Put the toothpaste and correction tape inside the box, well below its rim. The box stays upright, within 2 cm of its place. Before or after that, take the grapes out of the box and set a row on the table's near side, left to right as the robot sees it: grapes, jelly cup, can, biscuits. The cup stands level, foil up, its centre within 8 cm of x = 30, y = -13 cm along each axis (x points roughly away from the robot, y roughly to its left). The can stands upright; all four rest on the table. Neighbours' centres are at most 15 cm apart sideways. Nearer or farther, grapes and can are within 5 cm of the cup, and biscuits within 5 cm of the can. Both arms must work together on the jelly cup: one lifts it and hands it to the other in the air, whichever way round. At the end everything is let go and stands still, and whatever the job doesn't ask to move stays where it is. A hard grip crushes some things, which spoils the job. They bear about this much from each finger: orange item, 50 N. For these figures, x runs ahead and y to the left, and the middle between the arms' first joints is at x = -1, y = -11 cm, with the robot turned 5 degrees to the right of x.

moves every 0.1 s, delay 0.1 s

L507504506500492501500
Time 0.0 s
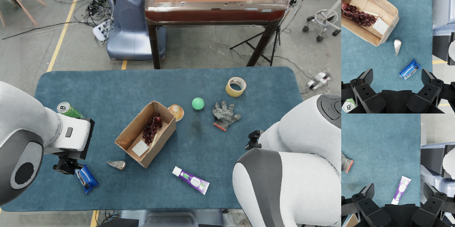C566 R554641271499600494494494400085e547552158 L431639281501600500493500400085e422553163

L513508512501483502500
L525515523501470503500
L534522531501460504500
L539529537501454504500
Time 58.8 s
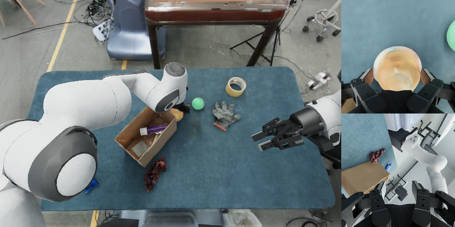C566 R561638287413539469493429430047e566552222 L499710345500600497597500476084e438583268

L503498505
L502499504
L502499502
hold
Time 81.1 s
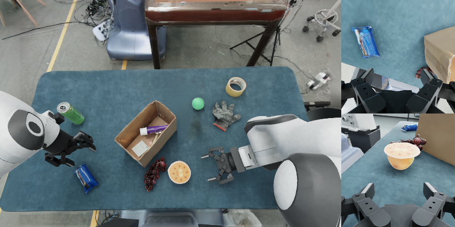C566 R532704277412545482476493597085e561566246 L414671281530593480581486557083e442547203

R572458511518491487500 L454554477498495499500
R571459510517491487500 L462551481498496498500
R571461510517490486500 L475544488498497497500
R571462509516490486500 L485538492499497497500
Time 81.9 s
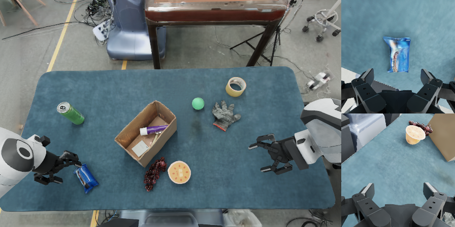C566 R581681283433573487452471582085e566553225 L397690270531593481576488563083e425546213

R556470509511489490500 L499507503
R548474508509490491500 L499507503
R536480507507492493500 L500507503
R527484505505493494500 L501507503
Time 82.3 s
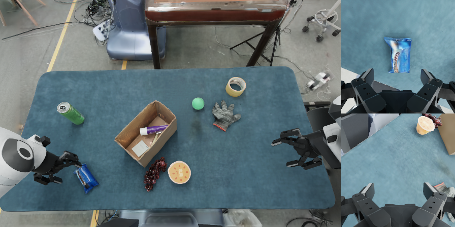C566 R596673285441580489442468575085e567552221 L396691270530593481577488563083e424546213

R515490503503495497500 L502505504
R506493502502496498500 L502502504
R501496501 L501499504
R499497500 L500498502
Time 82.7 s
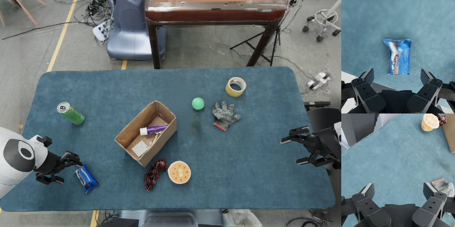C566 R602671286445583489438468571085e567552221 L396693271532593481577487562083e421546215

R498498500 L500497500
R498498500 L500498498
R498498501 L500498498
R498497501 L500498498
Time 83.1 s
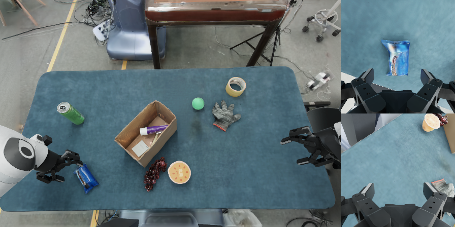C566 R602671286445583489437468571085e567552221 L396693271532593481577487563083e420546215

R498498501 L500498498
R498498501 L500498498
L500498497
L500498497
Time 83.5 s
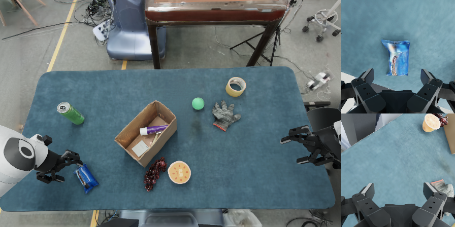C566 R602670286445583489436468570085e567552220 L396693271532593481576487563083e420546215

L500498498
L500498497
L500498497
L500498497
L500498497
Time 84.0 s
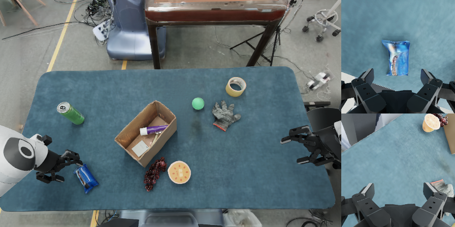C566 R602670286445583489436468570085e567552220 L396692271531593481577487563083e421546215

L501499497
L501500498
hold
hold
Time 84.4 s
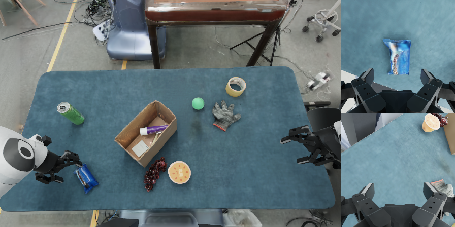C566 R602670286445583489436468570085e567552220 L396692271531593480577488563083e422546215

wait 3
L503510499500499500500
L505520497
L508530495500498500500
L510538495
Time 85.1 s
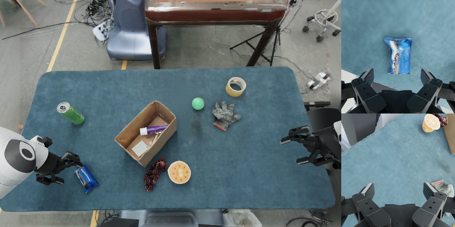C566 R602670286445583489437468570085e567552220 L397693269530593480577489563083e421546215

L512541497
L513542499501498498500
L513538502501498497500
L512534503501498497500
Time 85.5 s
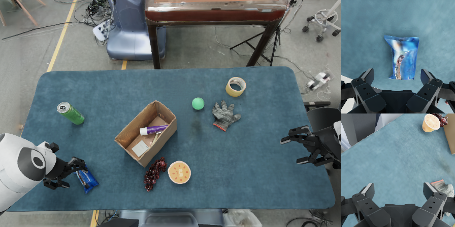C566 R602670286445583489437468570085e567552220 L399703266529594480576490564083e415548218

L508525505501499497500
L505518506
L502512506
L500509507
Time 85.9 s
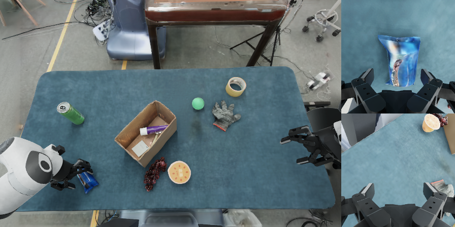C566 R602670286445583489437468570085e567552220 L402707265531593480576489564083e409549221

L499508507
L499508507
L500508506
L500507505
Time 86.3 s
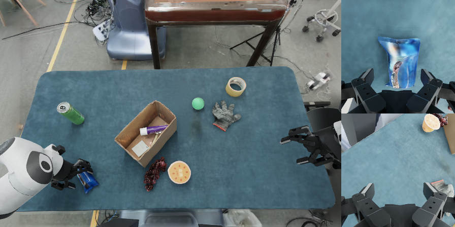C566 R602670286445583489437468570085e567552220 L401708266530593481576488564083e408550222

L500505504500499499460
L500502503500499499460
L500500502500500500460
L500498501500500500460
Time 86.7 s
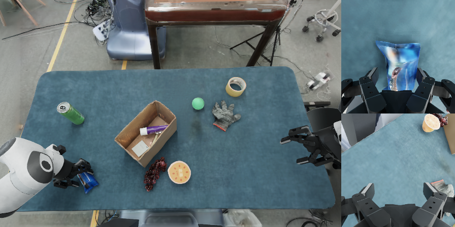C566 R602670286445583489437468570085e567552220 L401710267532593481575487565061e405551223

L500498500500500501460
L500498500500500501460
L500498499500500501460
L500498499
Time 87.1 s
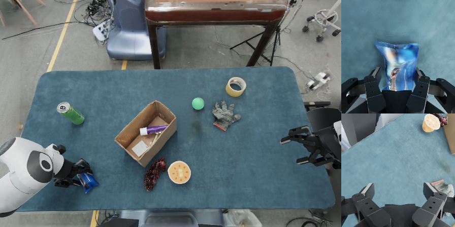C566 R602670286445583489437468570085e567552220 L401710267532593481575487565056e405551223

L500498499
L500498499
L500498499
L500498499
L500498499
L500498499
L500498499
L500498499
L500498499
L500498499
L500498499
L501484500
L502470501500501501490
L506446503501503501490
L510425504501506502490
L513408504502510504490
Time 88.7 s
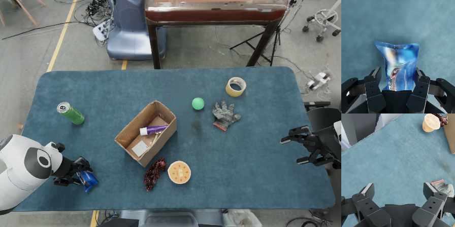C566 R602670286445583489437468570085e567552220 L403705269535592481574485566056e410549221

L516400503502511506490
L527402503503512506490
L536408503504511505490
L549421504504511503490
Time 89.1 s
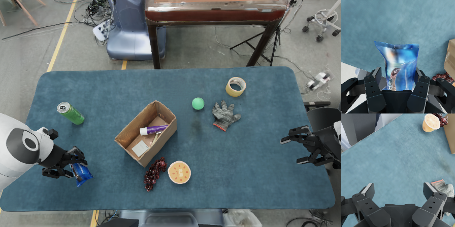C566 R602670286445583489437468570085e567552220 L408679273531592477580488559056e435546207

L558431504504511502490e559518440
L569446505503511501490
L577457506502510500490
L584470506502509499490
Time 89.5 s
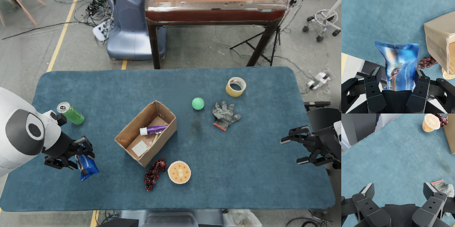C566 R602670286445583489437468570085e567552220 L424660277525594476587489548056e450549193

L586480505501508500490
L588488504501507500490
L588492503500507500490
L587493503500508500490
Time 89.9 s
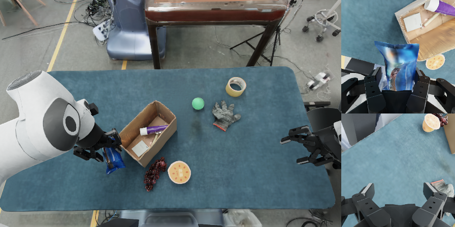C566 R602670286445583489437468570085e567552220 L449654282523594475591488541056e453550187

L587494505500508500490
L588498507499508499490
L589503508499507498490e490492528
L590511509498508496490
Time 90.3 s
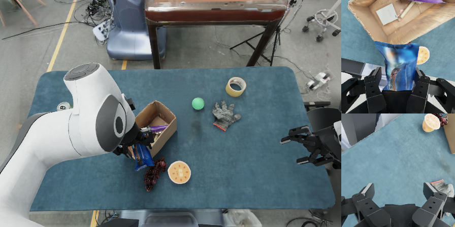C566 R602670286445583489437468570085e567552220 L476652284517595475595491532056e453551189

L590517507497508495490
L587525505496509496490
L572529502494508498490
L561522502495506495490
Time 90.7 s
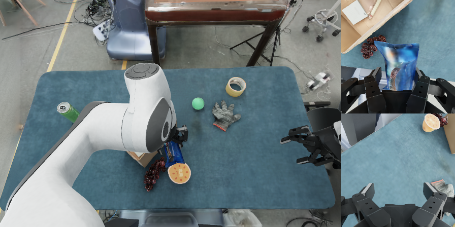C566 R602670286445583489437468570085e567552220 L498657287513596475597493525056e448549200

L564524501494506491490
L570530500492507490490
L574546493491508491490
L576559487490509494490
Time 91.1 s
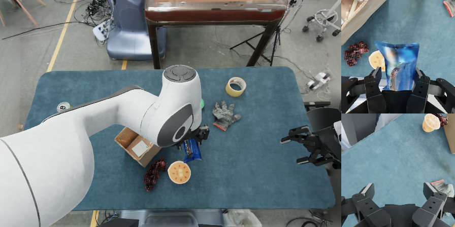C566 R602670286445583489437468570085e567552220 L514664291514596477598491519056e432551228

L573564485492509497490
L568559490495509499490
L563549496497509499490
L558541501499508499490
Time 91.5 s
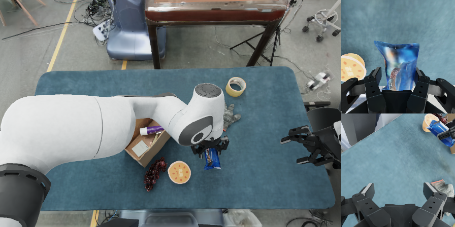C566 R602670286445583489437468570085e567552220 L538688286514593467599488511056e437570257

L549532504500507499490e542538520
L542526506501506499490e537532513
L529519506501505499490
L519512506501504499490
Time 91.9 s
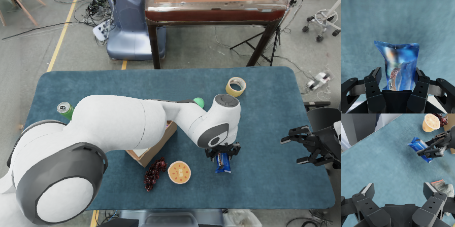C566 R602670286445583489437468570085e567552220 L549701285512593465599489506056e447582264

L511505506501503498490
L506501506502502498490
L505496505502502498490
L505493504502502498490
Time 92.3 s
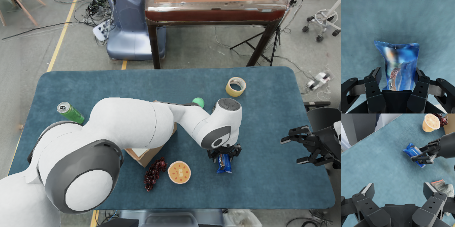C566 R602670286445583489437468570085e567552220 L551708286512593464599489506056e451588266

L506491503502503498490
L507490503502503498490
L507491503502503498490
L506493503502503498490
L506494503502503498490
L506495503502503498490
L506495503502503498490
L506495503502503498490
L506495503502503498490
L506495503502502498490
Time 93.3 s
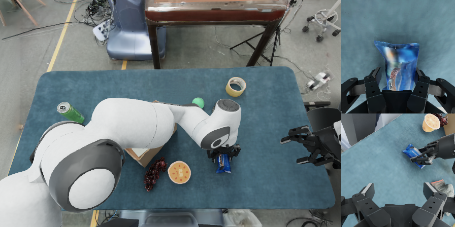C566 R602670286445583489437468570085e567552220 L551710286512593464599489506056e451589267

L506495503502502498490
L506495503502502498490
L506495503502502498490
L506495503502502498490
L506495502502502498525
L505495502502502498525
L505495502502502498525
L505495502501502498520
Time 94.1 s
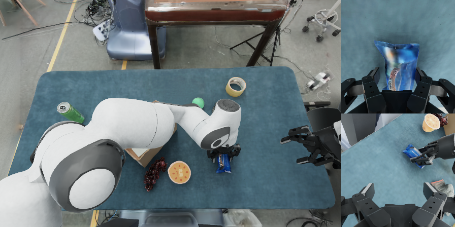C566 R602670286445583489437468570085e567552220 L551710286512593465599489506067e451589267

L505492501501502498507
L504490502
L502490502
L500491501
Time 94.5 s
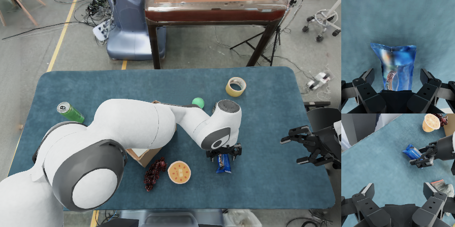C566 R602670286445583489437468570085e567552220 L553711287513593466599488505081e452589267

L498493499
L497495498
L496496498
L495496498
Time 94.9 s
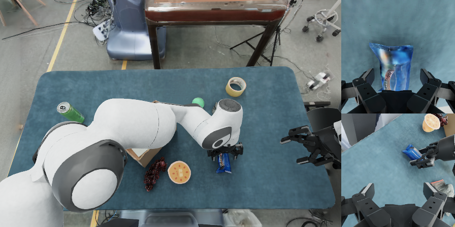C566 R602670286445583489437468570085e567552220 L554710287514593466599487504081e452589267

L495497498
L495498497
L495499497
L496500497
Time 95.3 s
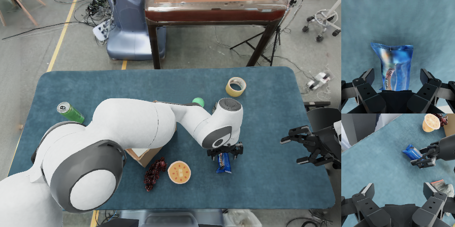C566 R602670286445583489437468570085e567552220 L553709288513593466599487504081e452589267

L498500497
hold
hold
hold
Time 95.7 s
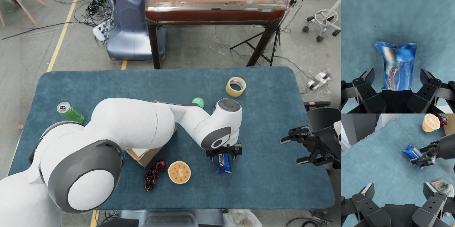C566 R602670286445583489437468570085e567552220 L552709287513593466599488503081e451588267

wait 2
L500486503
L500472505
L495452510
L489437514
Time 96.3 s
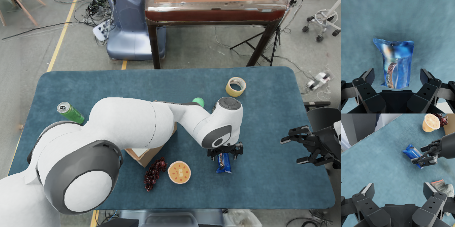C566 R602670286445583489437468570085e567552220 L553703287514593465599487504081e449585265

L480426519501501502500
L472421521e481455471
L463423523501501503500e479455468
L456427524501500503500
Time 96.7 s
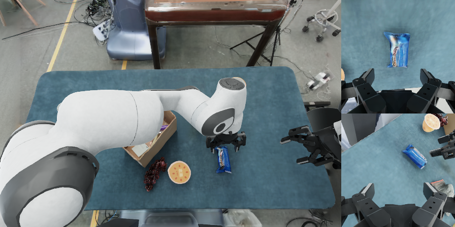C566 R602670286445583489437468570085e567552220 L546681293513593464599488504081e443574259

L446436524502500503500
L439444524
L430458523
L424468522500500502500
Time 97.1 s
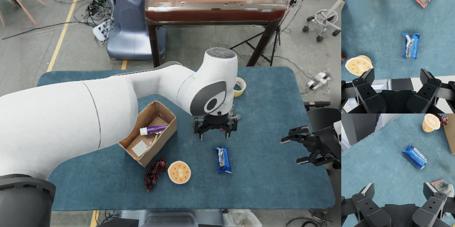C566 R602670286445583489437468570085e567552220 L532663300511593465599490503081e437564251

L419480520
L417487519e486476464
L417493518501500502500e490479465
L416496517502500503500
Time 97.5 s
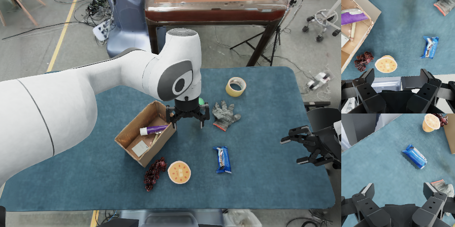C566 R602670286445583489437468570085e567552220 L505656307510593463600491503081e429556241

L415497517502500503500
L416496518502499502500
L416496518
L417496519502500502500
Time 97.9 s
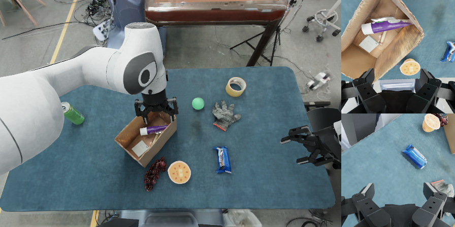C566 R602670286445583489437468570085e567552220 L482656312508593464600493503081e426553235

L417496519
L418496520
L416497520501501503500
L414497521501501504500
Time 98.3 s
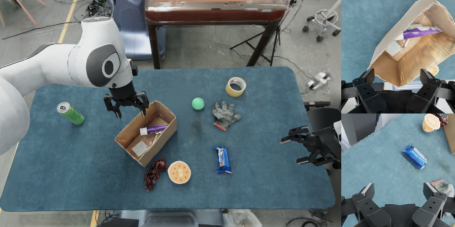C566 R602670286445583489437468570085e567552220 L457656317508593464600493504081e422551232

L414498523501501504500
L415497525501502504500
L415500528501502503500
L416504530500502503500
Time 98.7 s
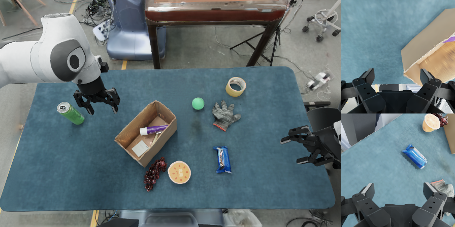C566 R602670286445583489437468570085e567552220 L427655321506594466600496505081e417552232

L417512532e473519531
L418519534499501502500e470524537
L421527535
L425532535498501502500
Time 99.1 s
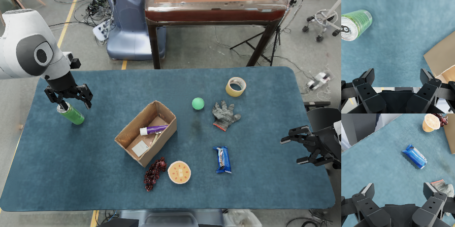C566 R602670286445583489437468570085e567552220 L405656326504594466600497505081e412554235

L437534534499502502500
L444534533499502502500
L456530529
L464525527
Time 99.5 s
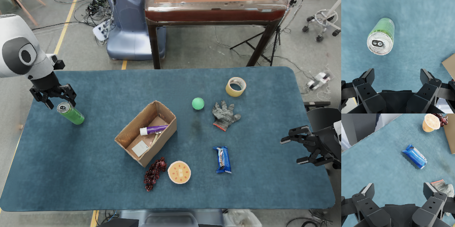C566 R602670286445583489437468570085e567552220 L387664331504594465600497505081e404560242

L476518522
L484511518500501503500
L489507515500501503500
L491505513500502503500
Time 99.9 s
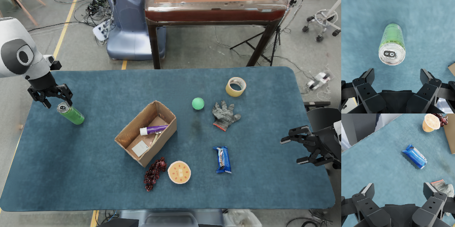C566 R602670286445583489437468570085e567552220 L381668333505594465600497505081e400564246

L492506512500502503500
L492506511500502503500
L494507510
L497506508
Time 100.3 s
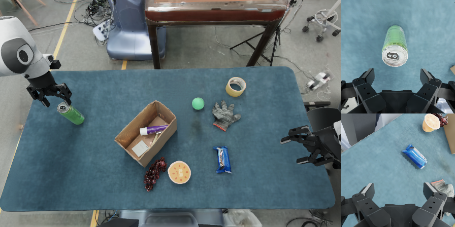C566 R602670286445583489437468570085e567552220 L380668335503594465600498503081e400565247

L498505505
L499502502
hold
L500497498
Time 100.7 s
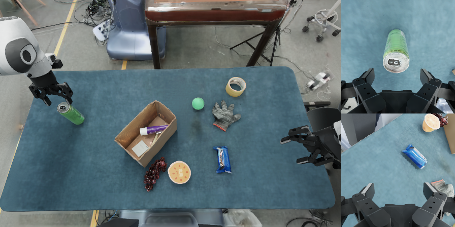C566 R602670286445583489437468570085e567552220 L379670337502594465600499502081e399567249

L500496498
L501497498
L501497497
L501498497
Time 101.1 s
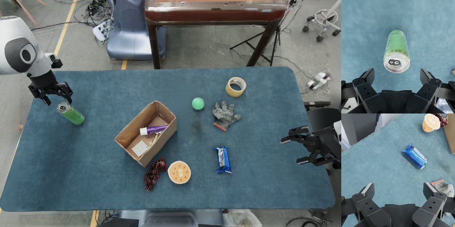C566 R602670286445583489437468570085e567552220 L379670337502594465600499503081e399567249

L500498497
L500498498
L500498498
L500498498
L500498498
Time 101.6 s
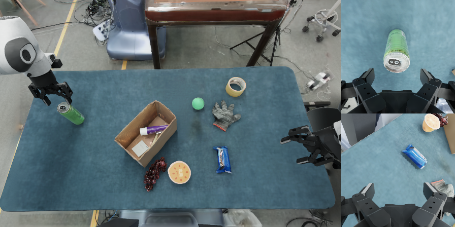C566 R602670286445583489437468570085e567552220 L379670337502594465600499503081e399567249

L501499498
L501500498
L501501498
L501502498
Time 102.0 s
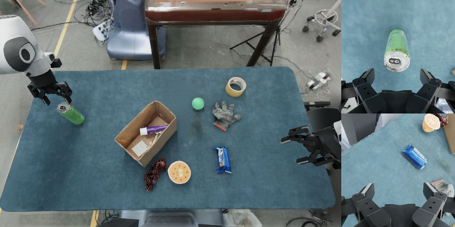C566 R602670286445583489437468570085e567552220 L379669337502594465600499503081e399566249

L501502498
hold
hold
hold
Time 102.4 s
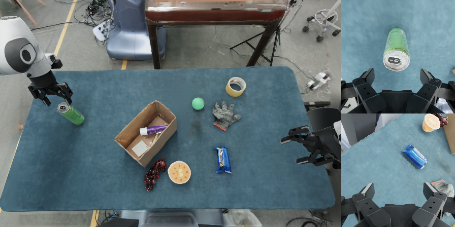C566 R602670286445583489437468570085e567552220 L379670336502593464600499503081e399566248

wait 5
L499513502
L498526502
L499537502
L499544502
